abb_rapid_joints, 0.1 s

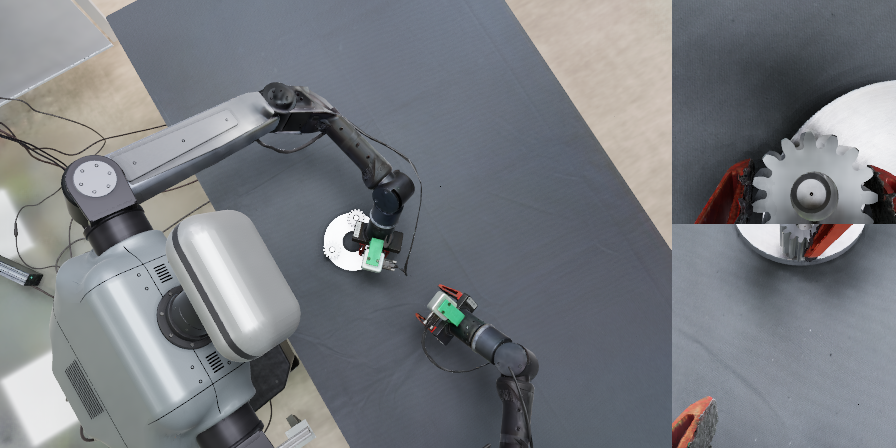R joints 22 128 -85 32 -61 -81, 400 -213 108, -23 67 -71, 94 33 0, 70. L joints -18 173 -97 -3 70 65, 352 -55 30, -36 -35 -86, -70 72 0, 42. Camera 246 -61 1231, 6 9 -99, 86 -52 0
T_ROB_R: MoveAbsJ [22.5,128.2,-84.8,32.1,-61.3,-80.5], vmax, fine, tool0;
T_ROB_R: g_MoveTo 69.6;
T_ROB_L: MoveAbsJ [-18.0,172.9,-96.7,-3.1,69.9,64.8], vmax, fine, tool0;
T_ROB_L: g_MoveTo 41.7;

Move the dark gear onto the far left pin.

T_ROB_R: g_MoveTo 69.8;
T_ROB_L: MoveAbsJ [-17.4,173.1,-97.3,-2.7,69.7,65.2], vmax, fine, tool0;
T_ROB_L: g_MoveTo 69.3;
